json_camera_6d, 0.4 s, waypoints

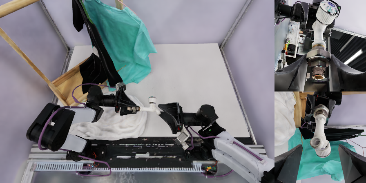R 105 90 694, -100 -1 5, -4 -54 -84, 67. L -16 75 709, 100 4 -5, 0 -73 -68, 40. Camera 856, -3 -49 -87
{"right": {"position": [0.105, 0.090, 0.694], "rotation": [-0.034, 0.839, -0.543, -0.037, -0.544, -0.839], "gripper": 0.067}, "left": {"position": [-0.016, 0.075, 0.709], "rotation": [0.069, -0.679, 0.731, -0.003, -0.733, -0.680], "gripper": 0.040}}

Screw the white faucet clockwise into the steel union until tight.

{"right": {"position": [0.086, 0.082, 0.698], "rotation": [-0.069, 0.863, -0.501, -0.047, -0.504, -0.862], "gripper": 0.068}, "left": {"position": [-0.019, 0.075, 0.706], "rotation": [0.074, -0.637, 0.767, 0.003, -0.769, -0.639], "gripper": 0.000}}
